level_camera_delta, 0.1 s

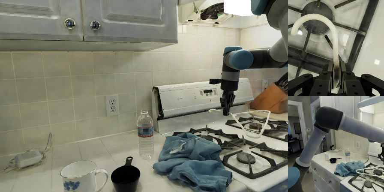R 391 228 861, -5 100 5, 72 0 70, 8. Camera 359, -1 16 99, 100 4 0

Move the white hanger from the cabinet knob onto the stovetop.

R556553549493497493493
